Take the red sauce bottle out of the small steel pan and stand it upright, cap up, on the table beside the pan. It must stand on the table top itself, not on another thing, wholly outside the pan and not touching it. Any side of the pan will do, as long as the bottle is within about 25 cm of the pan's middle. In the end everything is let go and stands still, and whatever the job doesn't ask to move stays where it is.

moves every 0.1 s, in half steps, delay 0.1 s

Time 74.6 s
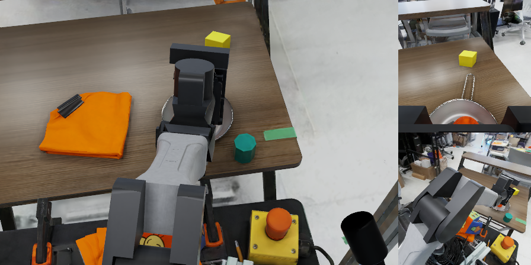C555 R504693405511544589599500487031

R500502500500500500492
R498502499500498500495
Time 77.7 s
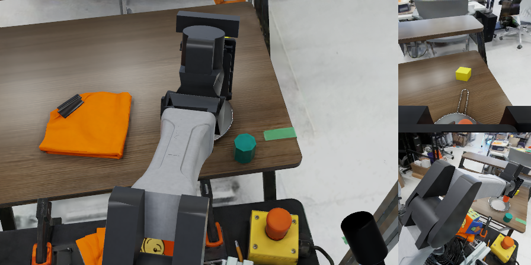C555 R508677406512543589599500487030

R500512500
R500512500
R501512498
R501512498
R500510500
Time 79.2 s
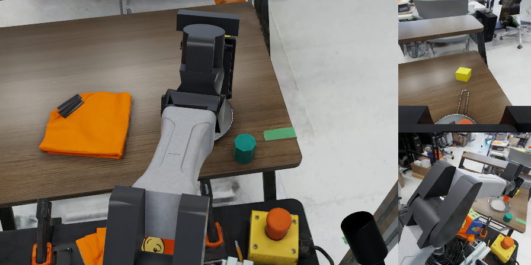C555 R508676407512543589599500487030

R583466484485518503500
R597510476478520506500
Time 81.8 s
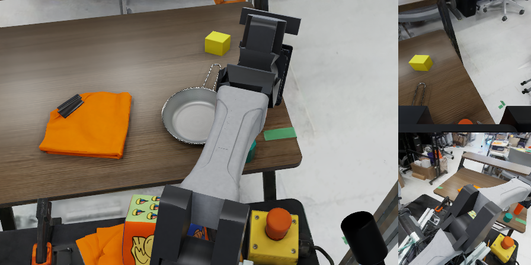C555 R531686406522562575596500472030

hold
hold
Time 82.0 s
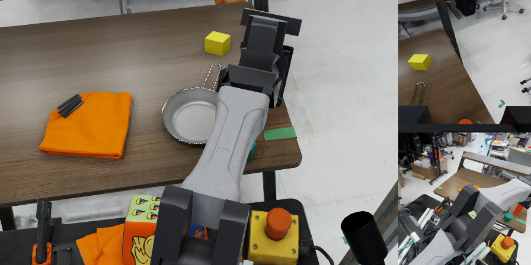C555 R531686406522563575596500472030

hold
R499506502
R499508502
R499510502
R499512502
R499512502500500497516
R499512502501500498516
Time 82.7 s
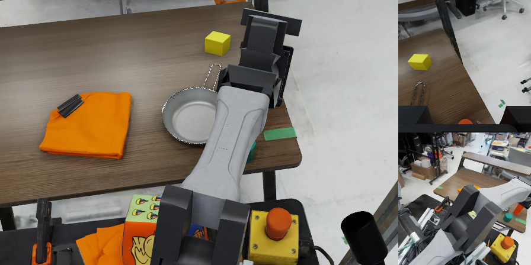C555 R531687406522563575596501472030

R499508502501500498511
R498504503
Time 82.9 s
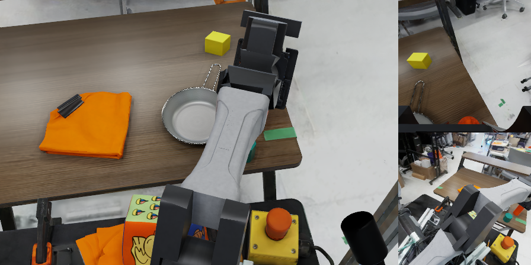C555 R531688405521564574596500472047

R498496506
R499494507
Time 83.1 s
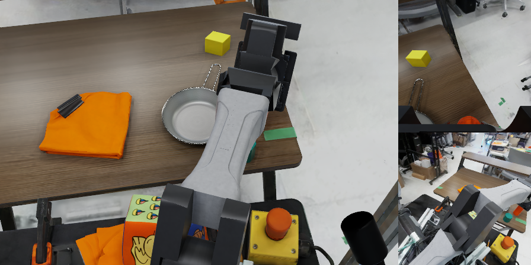C555 R531689405521564574596500472046

R499494504
R502484501504500498528
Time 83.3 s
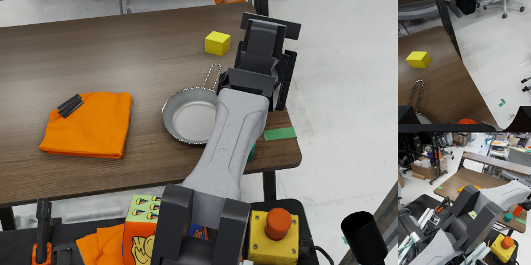C555 R531689405521563574596501472046

R500474500504500498528
R499444494508500496516
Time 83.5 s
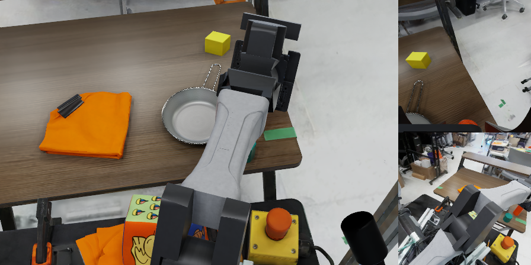C555 R531689406522563575596501472057

R498408493514500495500
R492378468521500493500
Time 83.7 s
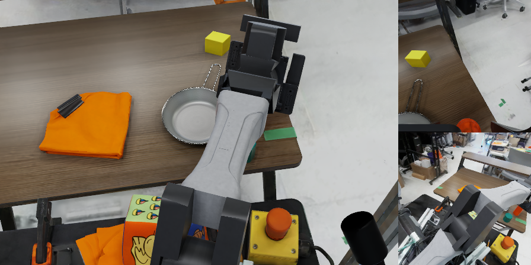C555 R531690405521563574596501472074

R487348452527500491500
R491364463526500492500
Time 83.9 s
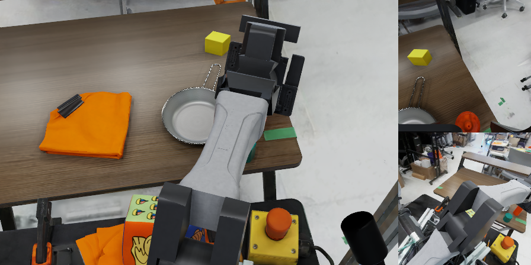C555 R530687401521563574596501472073

R496380482527500491500
R498416493521500493500
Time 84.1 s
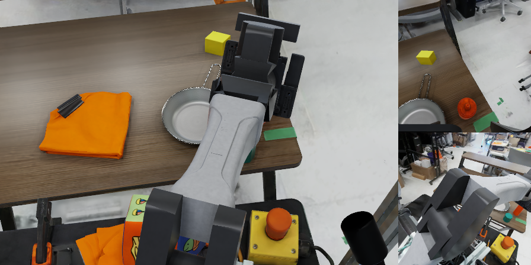C555 R529677397522559577596501472073

R493458477508500496500
R492472474
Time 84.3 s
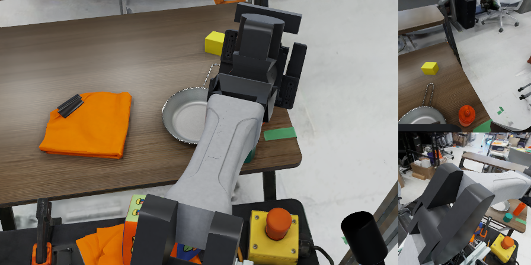C555 R529673397523555580596501472073

R494466475
R496452482508502496500
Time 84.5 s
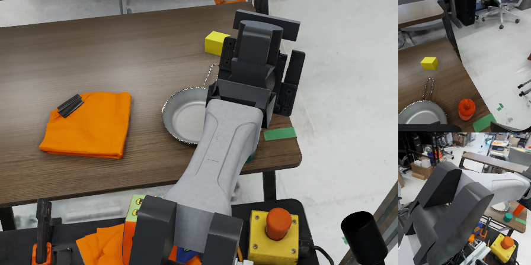C555 R528675395523557579596501472073

R497442485511502496500
R498440486511500496500
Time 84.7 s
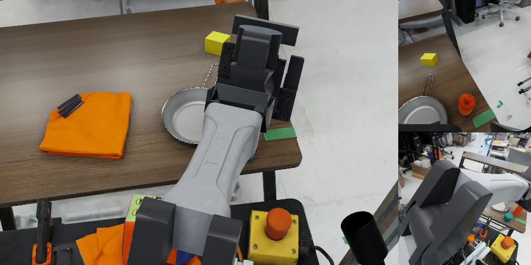C555 R528676393523558578596500472073

R497444485511500496500
R497452488508500496500
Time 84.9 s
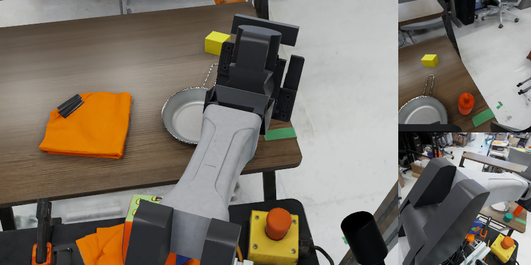C555 R527674392523557579596500472073

R496458492507500498500
R500460497507500498500
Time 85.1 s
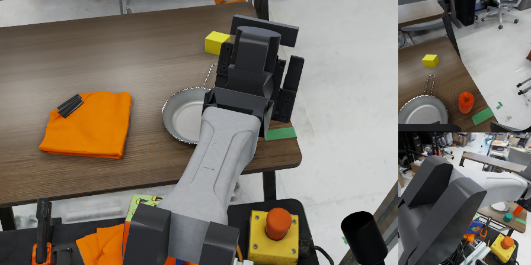C555 R527673391523556579596500472073

R500460497507500498500
R500460497507500498500
R500460497507500498500
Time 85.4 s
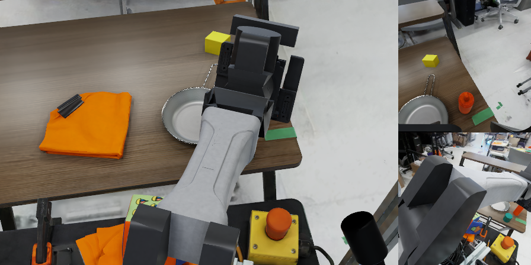C555 R527673391523556579596500472073

R500464497507500498500
R500472497
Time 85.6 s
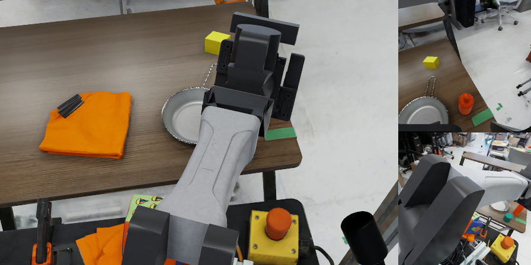C555 R527671391524555580596500472073

R500490497
R500506500
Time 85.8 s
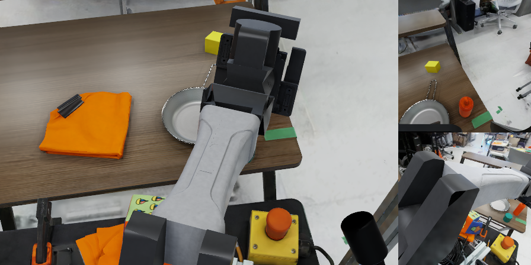C555 R527667391524553582596500472073

R500514500
R500512500
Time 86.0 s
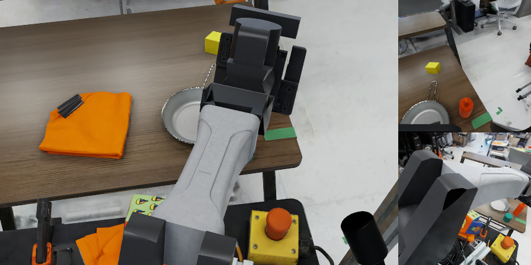C555 R527667390524552582596500472073

R500512500
R500512500
R500512500
R500512500
R500512500
R500512500
R500510500
R500510500
R500510500
R500510500
R500510500
R500508500
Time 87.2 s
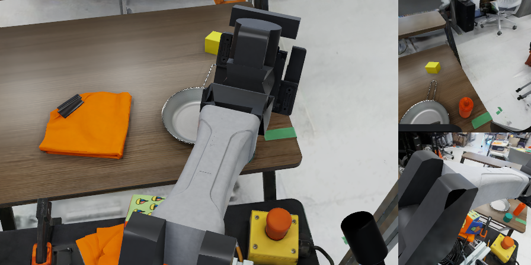C555 R527667391524553582596500472073

hold
hold
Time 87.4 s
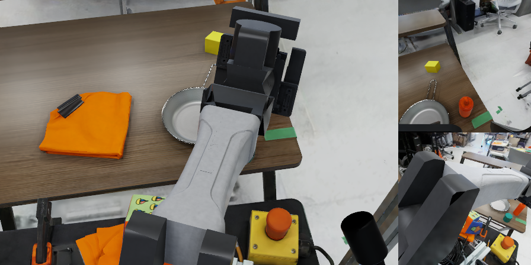C555 R527668391524553581596500472073

hold
hold
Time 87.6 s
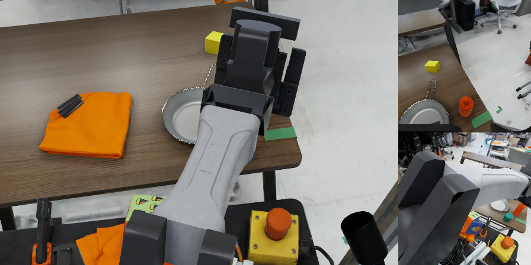C555 R527668391524553581596500472073

hold
hold
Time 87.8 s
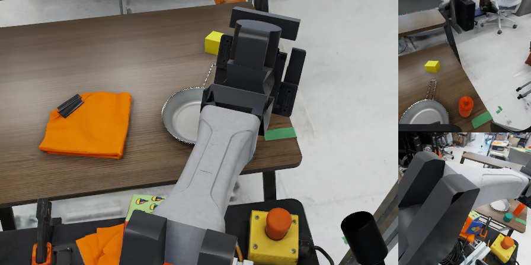C555 R527668391524553581596500472073

hold
hold
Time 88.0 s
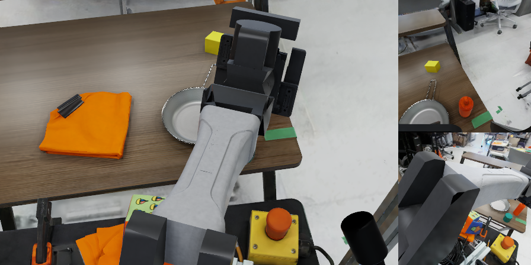C555 R527668391524553581596500472073

hold
hold
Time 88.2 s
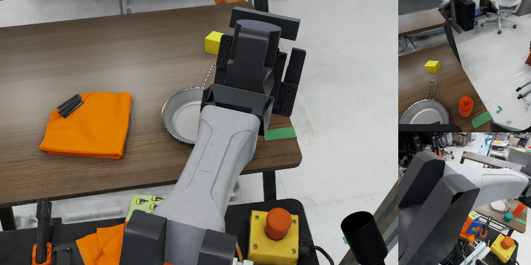C555 R527668391524553581596500472073

hold
hold
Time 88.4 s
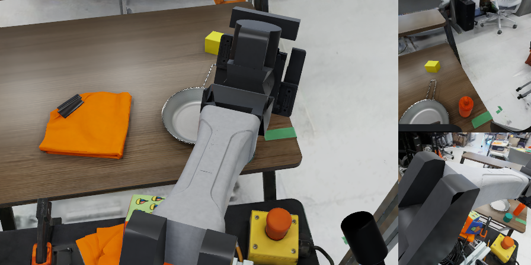C555 R527668391524553581596500472073

hold
hold
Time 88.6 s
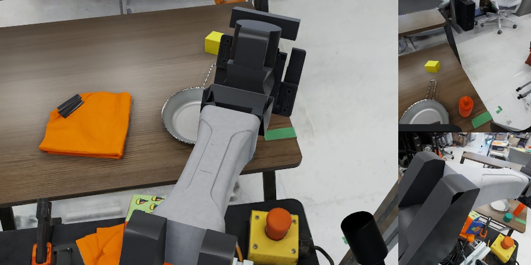C555 R527668391524553581596500472073

done
